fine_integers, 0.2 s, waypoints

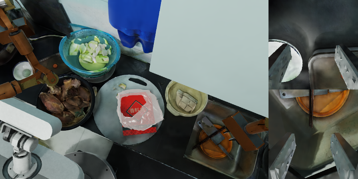R 410 -629 92, -9 6 -99, -56 -83 1, 30. L 433 461 153, 1 0 -100, 70 -72 1, 39. Camera 157 -257 1074, 28 12 -95, 40 -92 0
41045,-62941,9185,-29727,9191,1627,2996,43336,46077,15272,29075,11790,207,3863

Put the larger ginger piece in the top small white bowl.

41192,-62836,9720,-29634,9238,1532,2970,43311,46070,15275,29070,11793,191,3853
